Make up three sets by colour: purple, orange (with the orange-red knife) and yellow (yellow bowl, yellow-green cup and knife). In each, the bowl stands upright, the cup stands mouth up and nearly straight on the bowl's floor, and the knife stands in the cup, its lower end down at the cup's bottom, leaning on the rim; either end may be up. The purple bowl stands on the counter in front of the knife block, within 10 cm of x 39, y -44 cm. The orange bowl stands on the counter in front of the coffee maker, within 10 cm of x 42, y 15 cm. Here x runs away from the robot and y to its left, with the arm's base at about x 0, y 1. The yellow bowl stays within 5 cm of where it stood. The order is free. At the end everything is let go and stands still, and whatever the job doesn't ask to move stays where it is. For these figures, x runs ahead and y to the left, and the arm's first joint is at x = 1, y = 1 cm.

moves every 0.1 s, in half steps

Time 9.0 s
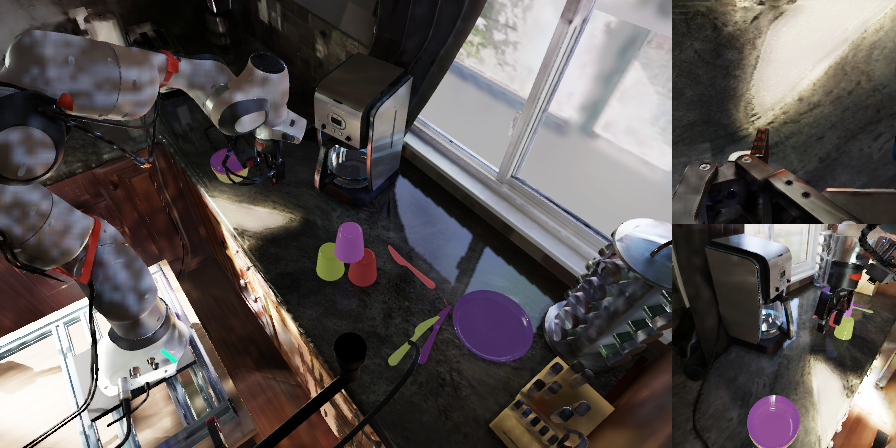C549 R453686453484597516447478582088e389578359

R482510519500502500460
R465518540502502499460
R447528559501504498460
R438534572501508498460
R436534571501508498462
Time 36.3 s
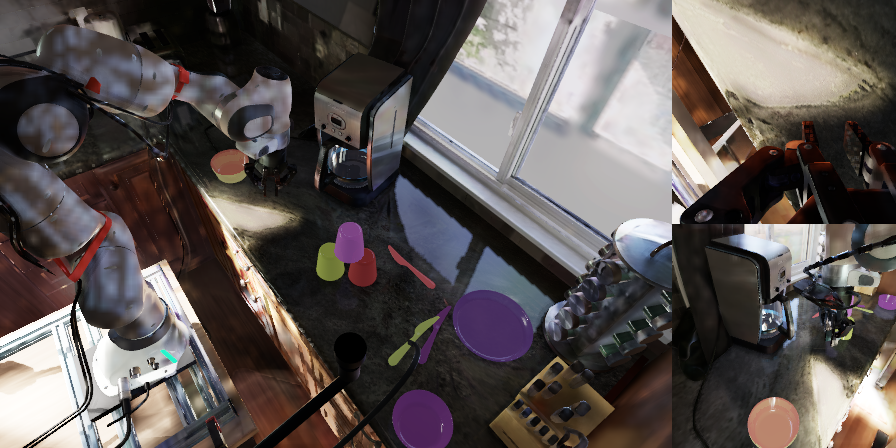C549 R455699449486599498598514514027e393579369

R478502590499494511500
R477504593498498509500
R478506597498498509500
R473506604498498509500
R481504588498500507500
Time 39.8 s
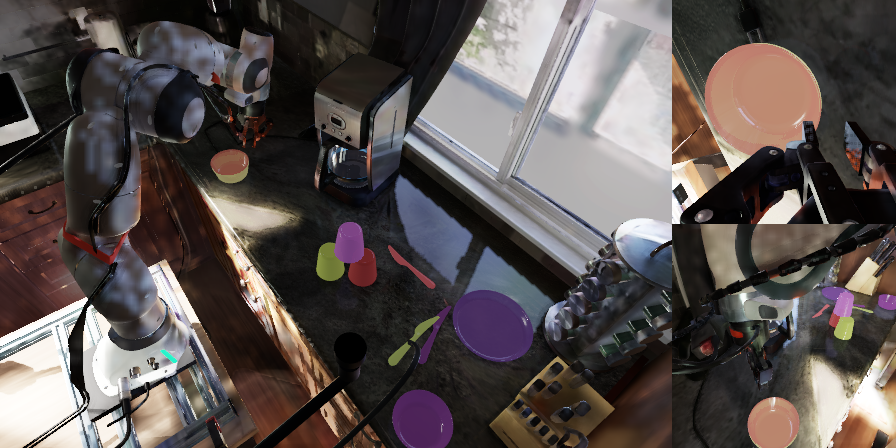C549 R432702504478597495595523523027e419594399

hold
R499496498
R497496497
R497498497
R498498494
R498498494
R500498494
R500498494
R500498494
R497516495
R492534494
R492536494
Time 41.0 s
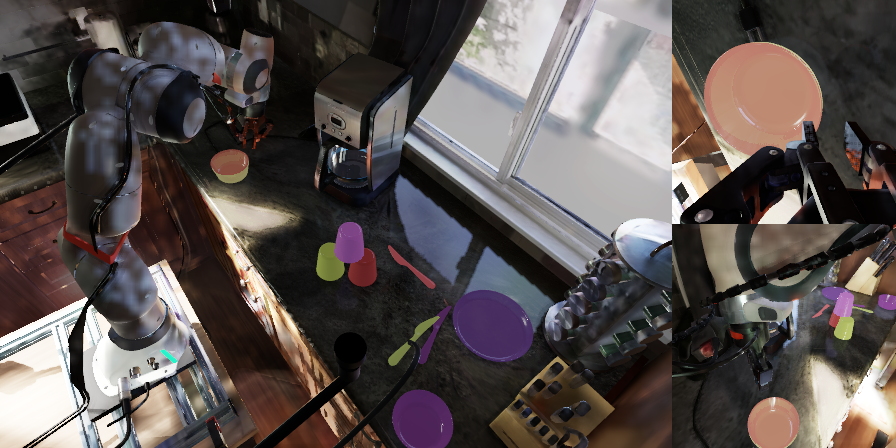C549 R431703503477597494595523523027e419594399

R492544500
R493544506
R494542508
R494542510
R495538512
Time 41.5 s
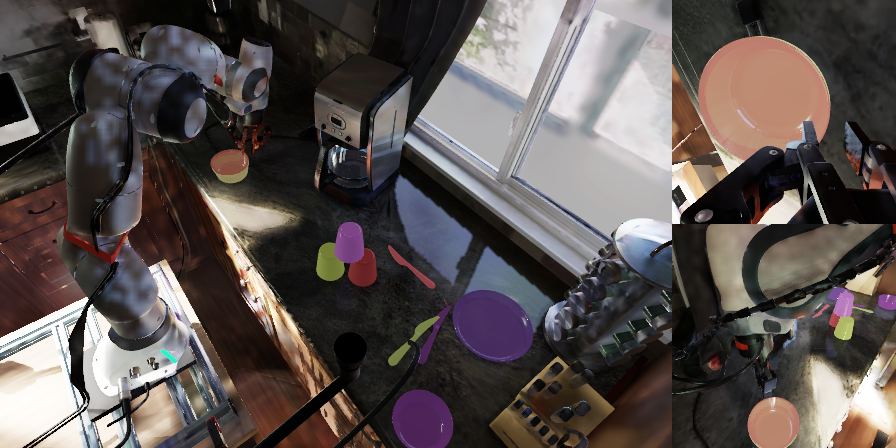C549 R430709502477597493594524523027e419595400

R497536511
R497534511
R497532511e494508516
R497528511e491506515
R495524514
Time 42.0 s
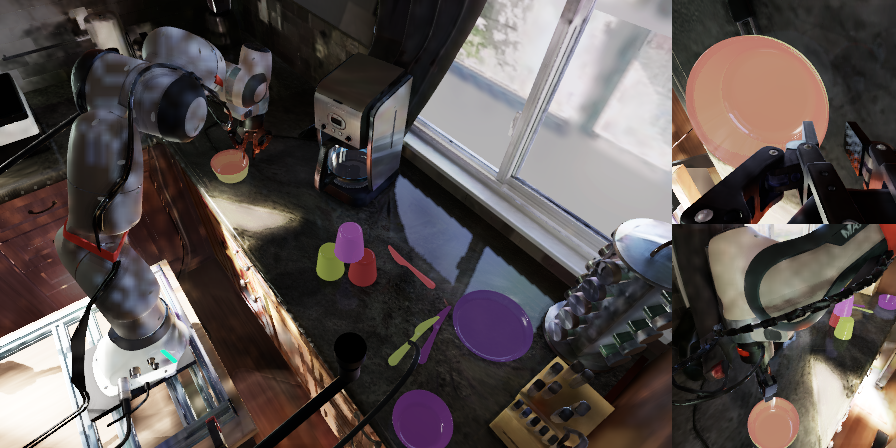C549 R430712502479597493595522523027e419595402

R491522513
R491518513505500503500
R493518512505502503500
R493516512505502505500
R493514514505502505500
R493514514505502505500
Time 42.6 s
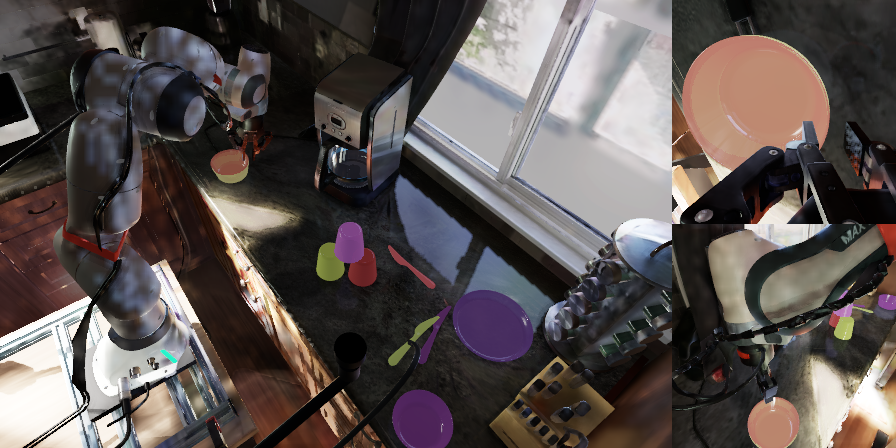C549 R430713502480598493595522523027e418596402

R491514515505500505500
R492512510
R494508508
R497504503
hold
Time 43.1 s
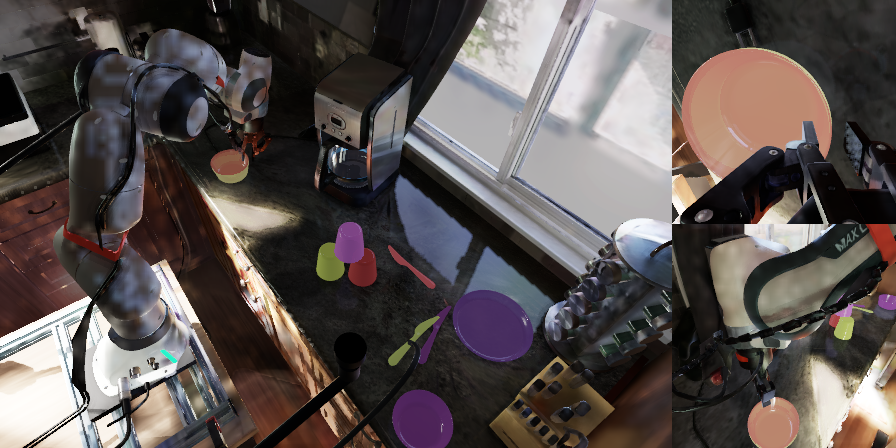C549 R429715503478597495595523522027e419596403

hold
hold
hold
hold
hold
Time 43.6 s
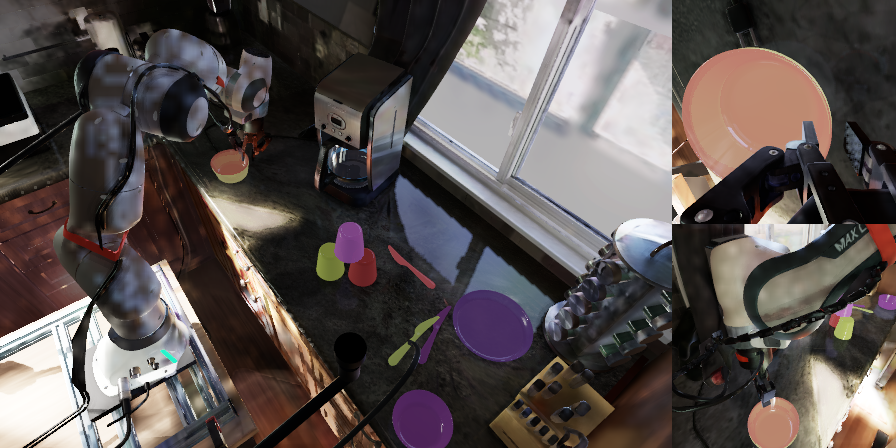C549 R429715503477597495594523523027e419596403

R502498499499502498474
R500498500499502498474
R500498500499502498477
R500498500499502498486
hold
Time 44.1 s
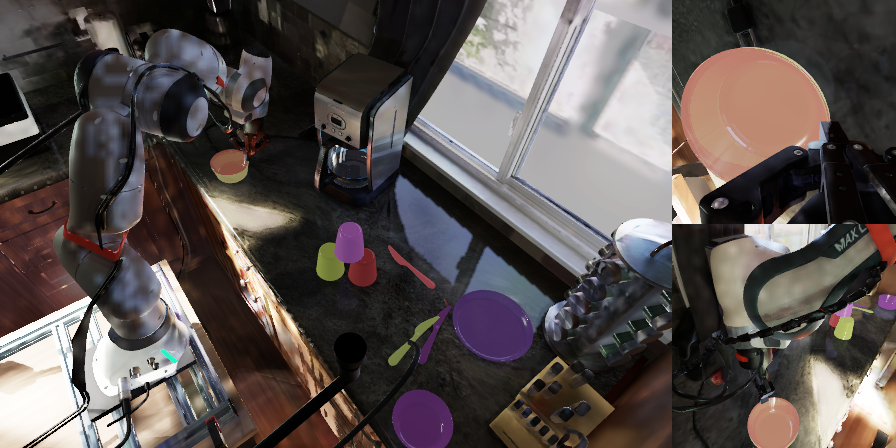C549 R429715503477597495594523523002e419596403

hold
hold
hold
hold
hold
hold
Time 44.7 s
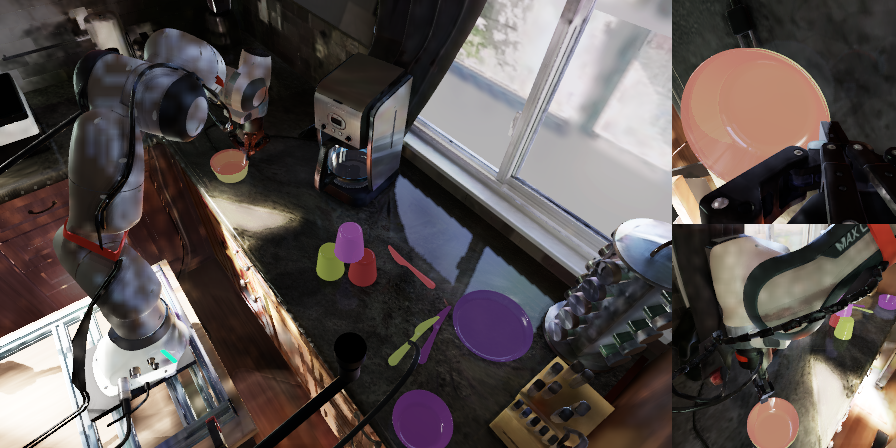C549 R429715504478597495595523523002e419596403

hold
R501476498
R501452498
R501416496
R498388494
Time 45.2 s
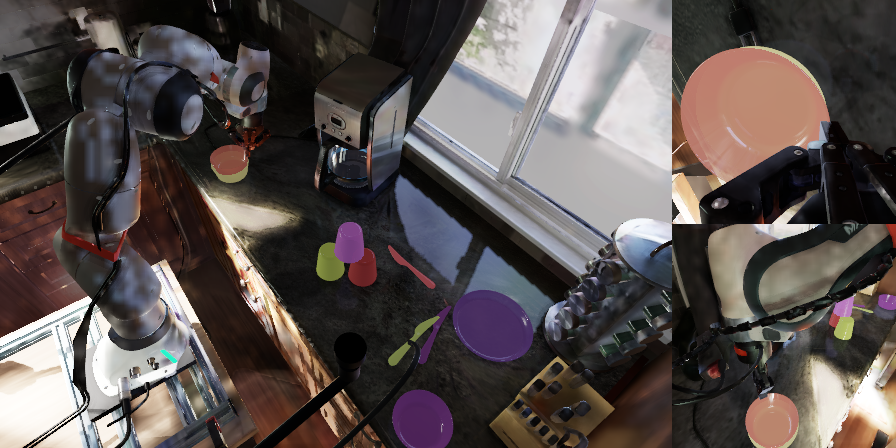C549 R430709504480598496595521523002e417594401

R497408495
R493440498
R491474498498498507499
R489496499498498509499
R490504501496500509499
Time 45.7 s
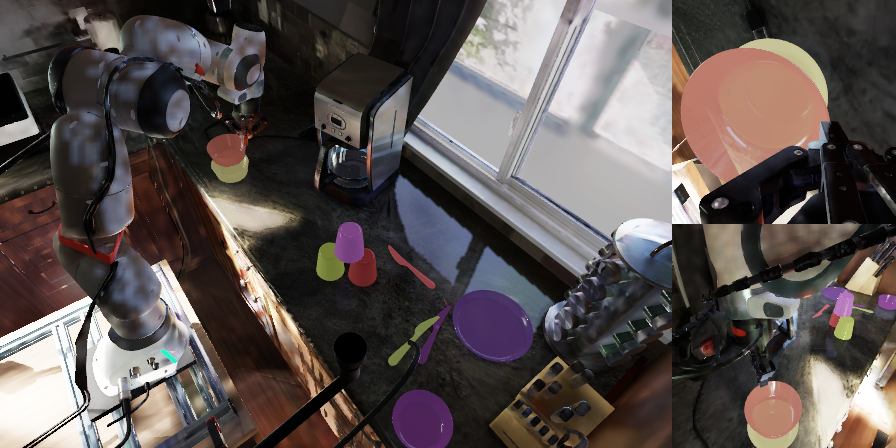C549 R430699503481598496595520522002e414591397

R493504504498498507499
R498502507
R502500508
R503498505
R503498503
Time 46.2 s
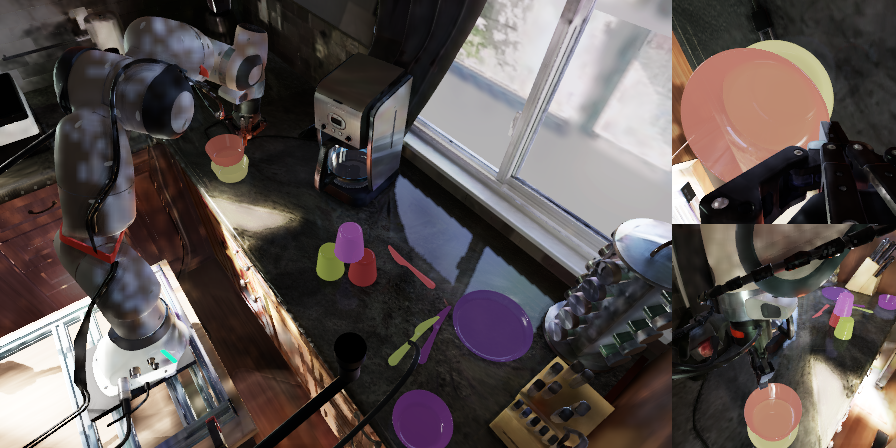C549 R429700503478597495595522522002e415592398

hold
hold
hold
hold
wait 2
R516492473
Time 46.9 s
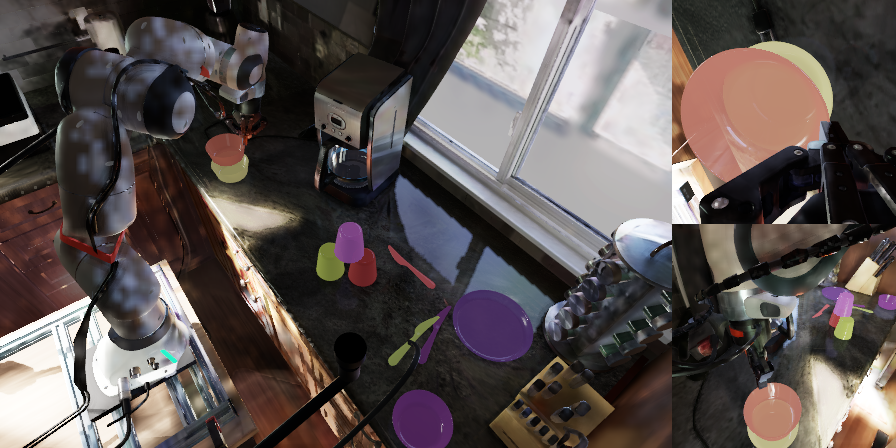C549 R429699503478597495595523523002e415592398

R531482451
R531482451
R538480432501498498499
R540480417
R543482404499496496499
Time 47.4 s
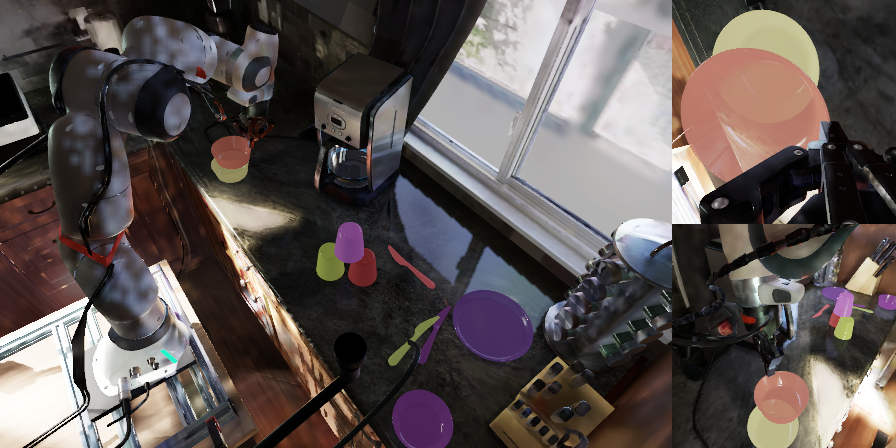C549 R436697496476597495594524525002e415590394

R547488397499496496499
R549496394499496496499
R549504394501496496499
R547516397501496496499
R547524401501496496499
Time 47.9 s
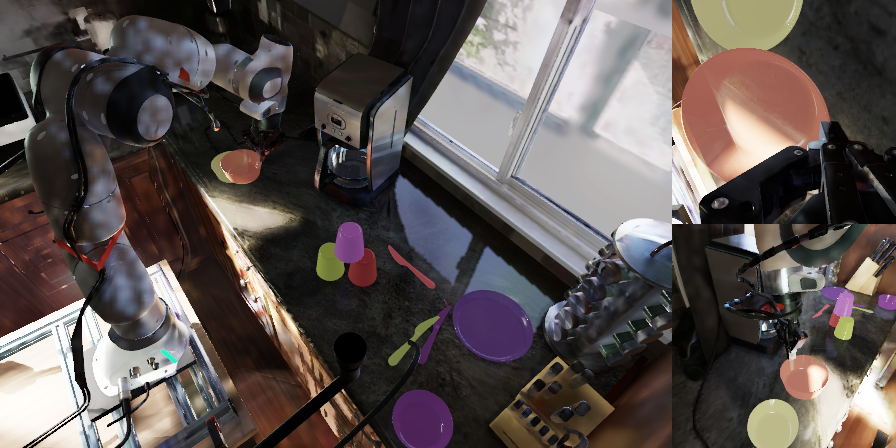C549 R446698480476597492593525528002e413586387

R546532407502496493499
R548540415502494493499
R548544421502494493499
R542540433502494493499
R537540445502494491499
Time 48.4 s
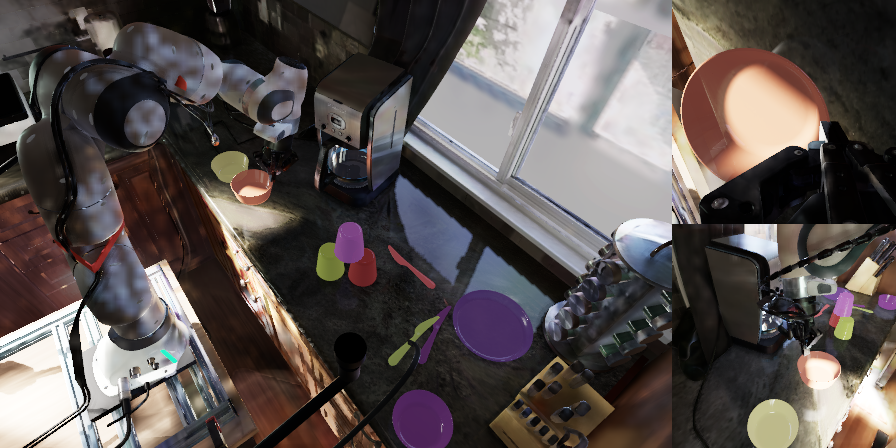C549 R454705467476597491592526531002e413585383

R532538456502494491499
R528536466502496491499
R523536476502496491499
R520536482502496491499
R515534488500496492499
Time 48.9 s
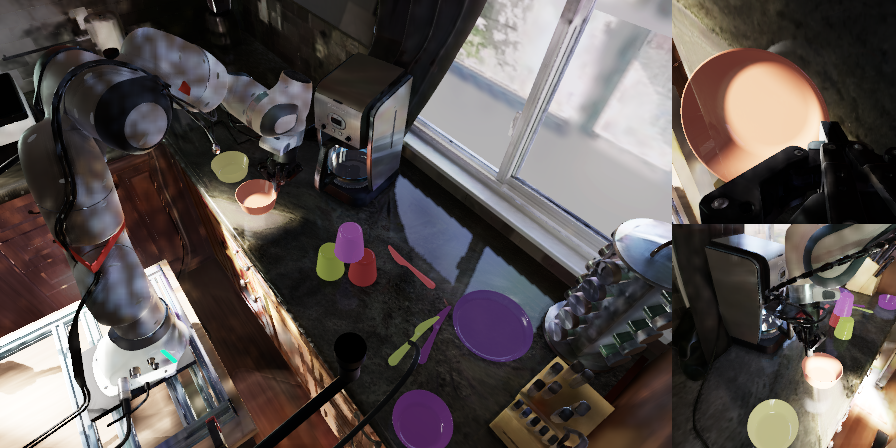C549 R457711463476597492591525532002e414585383

R513528488499498490499
R514526490499498490499
R514524490499498490499
R514524490500498492499
R514524490500498492499
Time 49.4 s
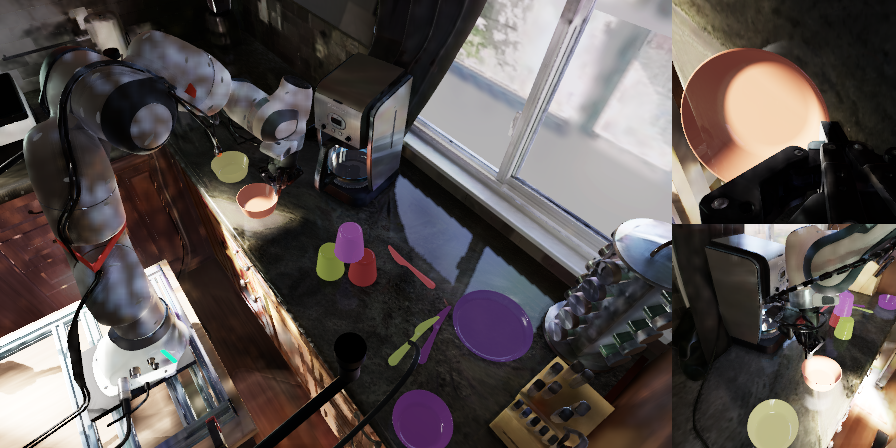C549 R457714463476597492591525533002e415586384

R514524490500498492499
R514520490500498492499
R513514488498498492499
R513510488497498490499
R514508490499498490499
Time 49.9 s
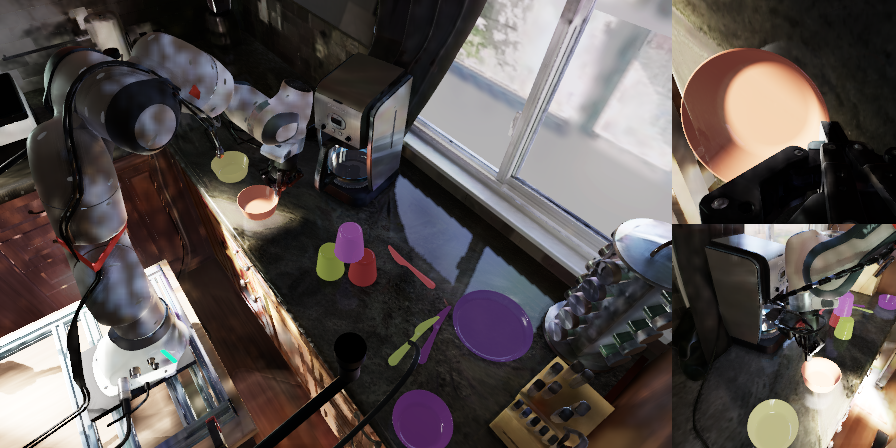C549 R457716463476597492591525533002e416586385

R514508490499498490499
R512508491500498492499
R508506490498500492499
R504504493
R501500496
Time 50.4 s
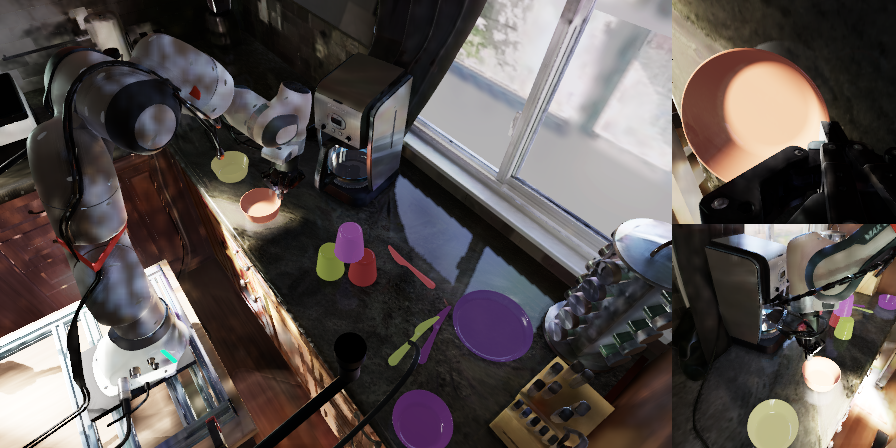C549 R458717462479597492591522534002e416586385

hold
R498496499
R498496499
hold
hold
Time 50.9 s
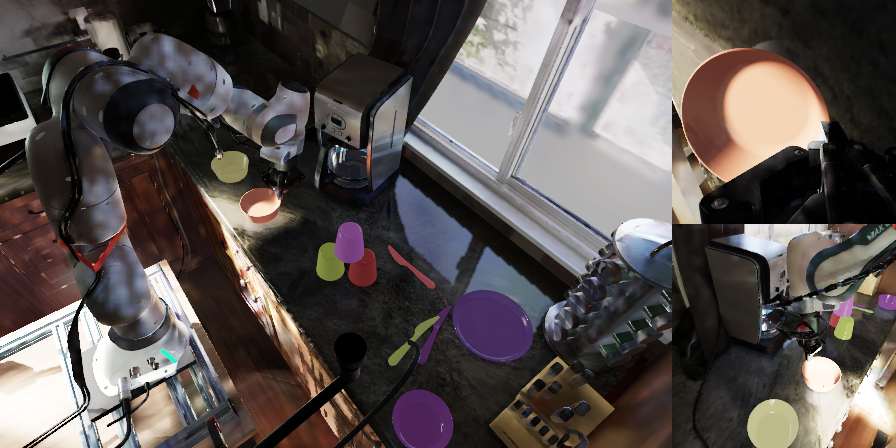C549 R458717462480598492592522533002e416586385

hold
hold
hold
R500500500501500502525
R500498500501500502525
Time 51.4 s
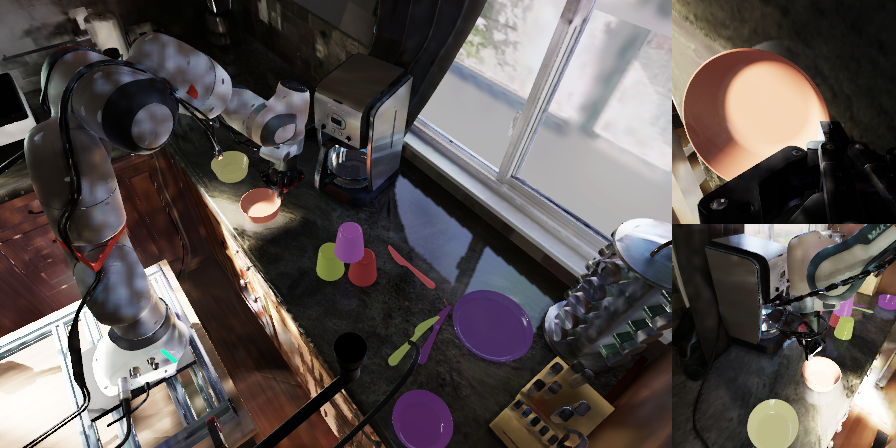C549 R458717461480598492592521533008e415586384

R500498500501500502523
R498498501501500502514
R498498501501500502505
hold
hold
R498468501
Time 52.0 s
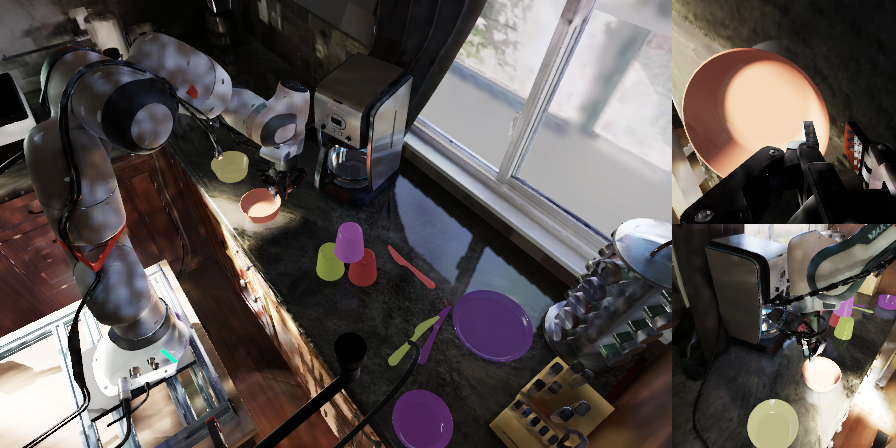C549 R459716461480598492592521533027e415585384

R498436501
R497398482507500502540
R497370466516502504540
R497372426528504505540
R496386391539506506540
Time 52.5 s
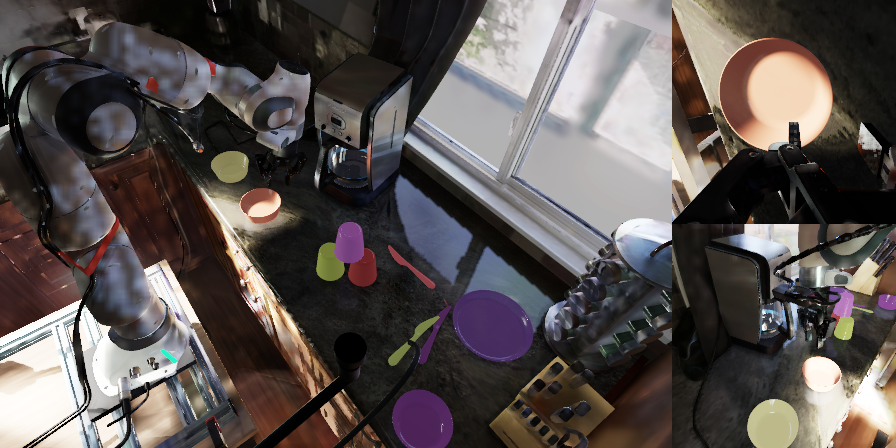C549 R459699458479598500592520532052e405581375

R499418376540508504540
R499442376540508502532
R500458388537508501523
R497474424527504499514
R514478434527504499505
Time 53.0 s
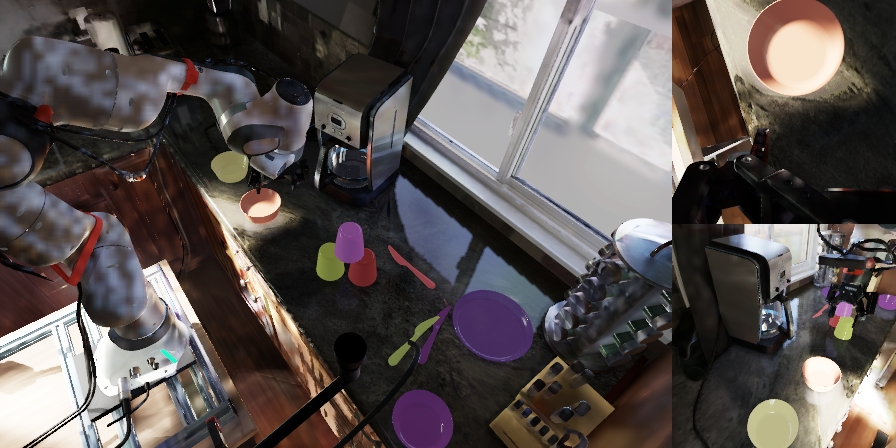C549 R461688438477595523594515531089e386578358

R528476441527504499500
R543472435531506500500
R538478447525506500500
R544478447523506500500
R549476450523504502500
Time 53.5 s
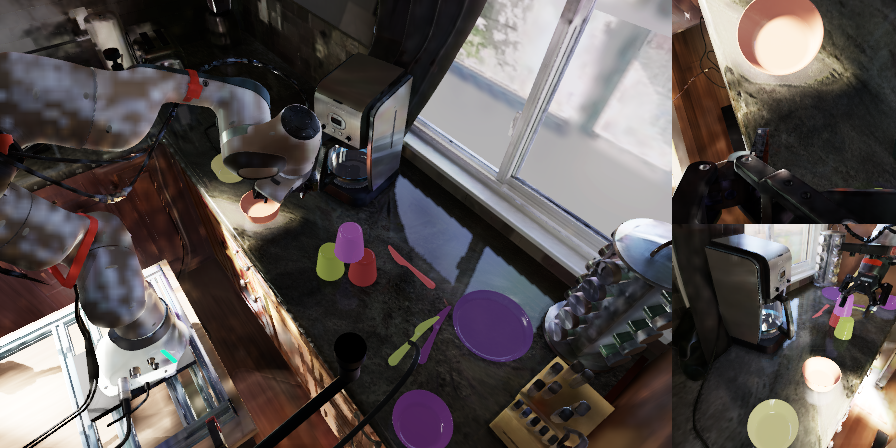C549 R468683427479590538595510528089e382579352

R561472447525504502500
R551478458521504503500
R560476460521504503500
R568476461521504503500
R582476456523504502500
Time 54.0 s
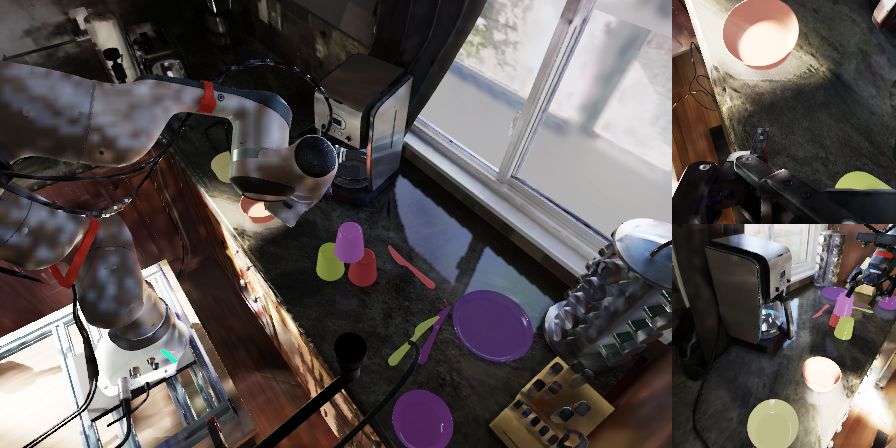C549 R477679418481583552596507525089e383579350

R571484465517504502500
R577492461519504503500
R581496460521504503500
R591498452523506502500
R578500457518504504500
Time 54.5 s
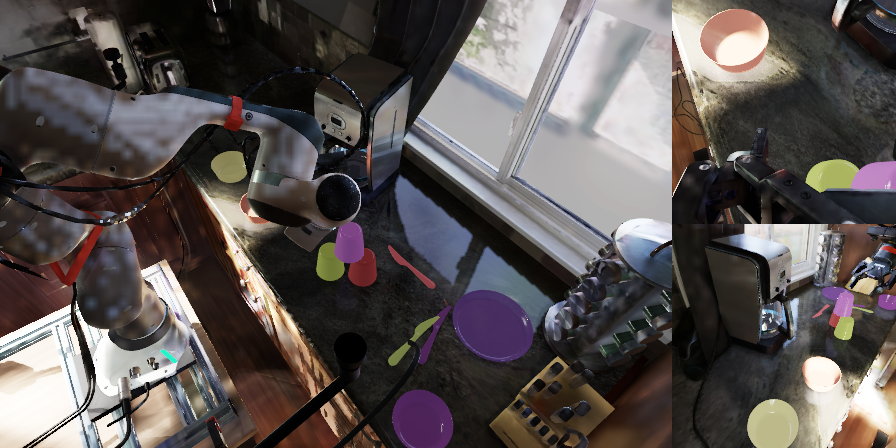C549 R488677409483575564598504521089e390579351

R579506455519506503500
R582510456521506503500
R579514455521506501500
R577518453519504501500
R570520459517504502500
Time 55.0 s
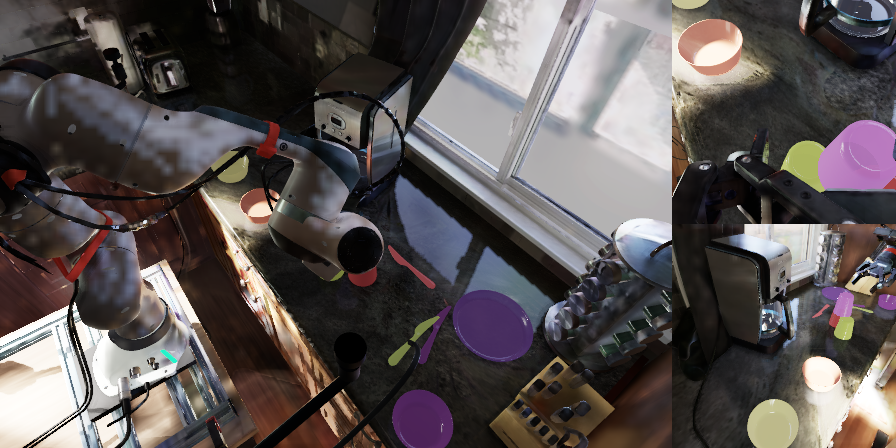C549 R499678401486566574599501517089e400579353

R561520465515504500500
R553520472513502501500
R545518476509502502500
R540516479509500502500
R535512483
